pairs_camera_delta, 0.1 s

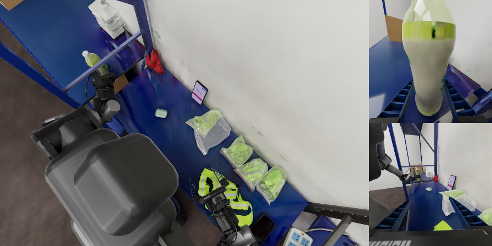R 73 219 910, -47 -84 28, 88 -46 13, 100. L -446 -300 1164, -27 -89 36, 94 -33 -9, 65. Camera 1104, 0 -28 -96

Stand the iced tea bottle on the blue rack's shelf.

R: position x=+0 y=+0 z=+0 rotation rx=-0.1 ry=+0.0 rz=+0.0 grip=+1 | L: position x=-5 y=-9 z=+2 rotation rx=-0.4 ry=-2.8 rz=+1.3 grip=-41
